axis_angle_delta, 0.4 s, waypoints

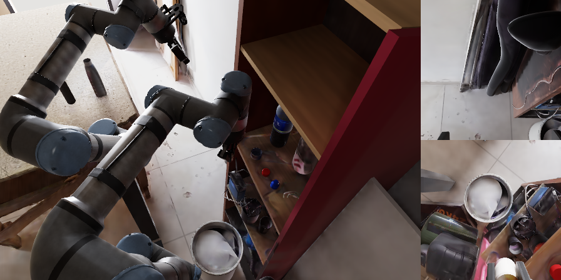R 373 -109 410, -1 0 -100, 78 63 0, 22. L 373 304 514, 47 0 -88, -1 -100 0, 88. Camera 113 -574 1194, 23 56 -80, 92 -39 0

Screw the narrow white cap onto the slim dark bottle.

right position: -2.5 7.8 7.4; rotation: 0.01 0.00 1.00 25.9; gripper: 0.0
